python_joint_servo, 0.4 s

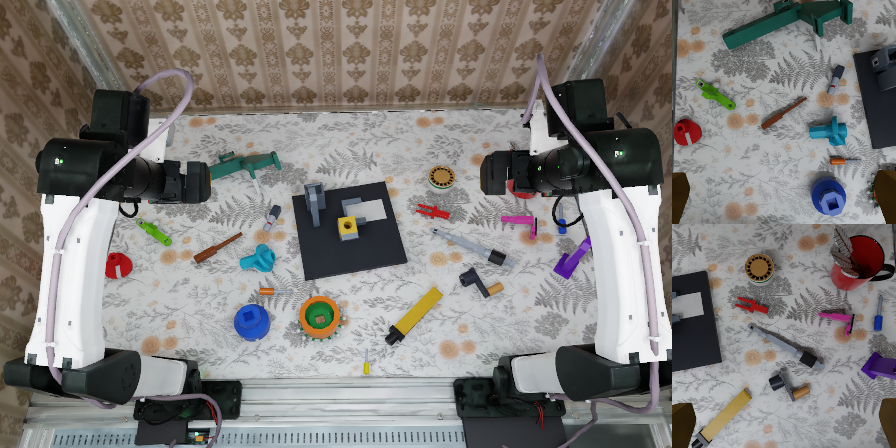R joints 3 78 107 -88 2 4, 277 -286 341, 50 1 -87, 0 -100 -1, 93. L joints -10 79 107 -88 -4 -6, 275 284 340, 49 1 -87, 1 -100 -1, 93. Camera -161 0 965, 50 2 -87, 0 -100 -2
right.servo_j([0.048, 1.368, 1.860, -1.529, 0.030, 0.075])
right.gripper.move(0.093)
left.servo_j([-0.169, 1.371, 1.867, -1.541, -0.068, -0.098])
left.gripper.move(0.093)

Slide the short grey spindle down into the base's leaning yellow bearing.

right.servo_j([0.048, 1.368, 1.861, -1.529, 0.030, 0.075])
left.servo_j([-0.179, 1.364, 1.830, -1.468, -0.060, -0.088])
left.gripper.move(0.069)
